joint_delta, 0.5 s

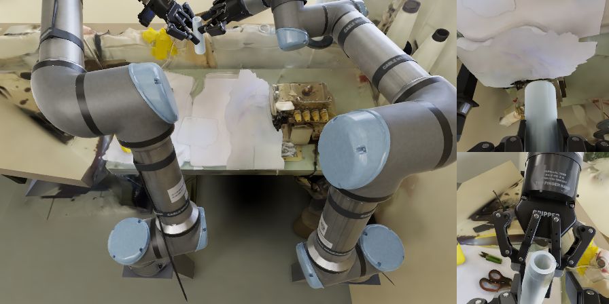R joints 104 -72 81 -134 -43 -57, 606 156 425, 21 80 -56, 98 -15 15, 49. L joints -75 -113 -60 -123 52 -51, 609 181 375, -18 -69 -70, 97 -26 0, 33. Camera -123 50 939, 48 3 -88, 3 -100 -2

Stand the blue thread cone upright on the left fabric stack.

R488481493537508486499 L500500500500500500467
